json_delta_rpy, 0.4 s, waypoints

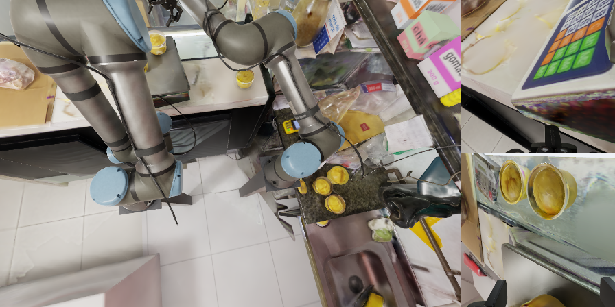R 760 163 162, -29 67 -68, 10 -69 -72, 87. L 350 336 15, 52 59 -62, 49 -80 -35, 0. Camera -113 -3 746, 29 -12 -95, -15 -99 7

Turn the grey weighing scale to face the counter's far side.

{"right": {"rotation": {"roll": 0.0, "pitch": 0.0, "yaw": 0.1}}, "left": {"position": {"x": -16.1, "y": -12.8, "z": 18.0}, "rotation": {"roll": -0.1, "pitch": 1.4, "yaw": -0.7}, "grip": 0.17}}
